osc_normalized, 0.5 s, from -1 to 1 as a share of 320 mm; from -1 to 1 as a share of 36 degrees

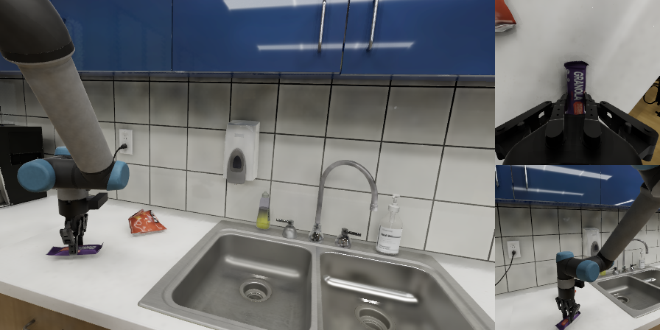R 438 320 37, -1 0 -100, -87 -49 1, 28. Camera -92 -344 435, 95 25 -16, 26 -96 6

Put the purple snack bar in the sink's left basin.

[0.000, 0.002, 0.074, 0.000, 0.000, 0.000, 1.00]
